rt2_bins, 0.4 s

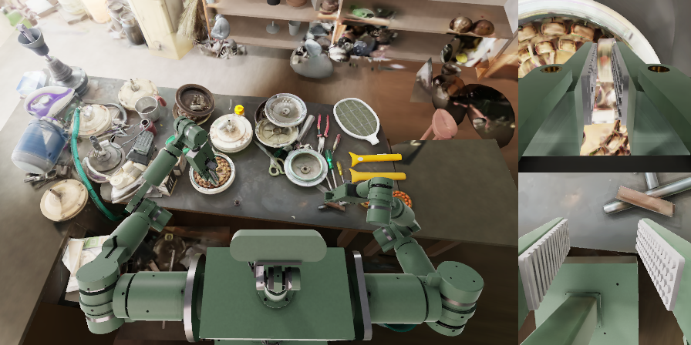R 363 -228 192, 27 15 -95, -4 -98 -17, 48. L 505 238 84, -10 -18 -98, -87 49 0, 11. Camera -94 17 1238, 48 3 -88, 1 -100 -2

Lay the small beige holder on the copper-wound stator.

0 128 128 128 128 128 128 107 128 128 139 128 128 126 173
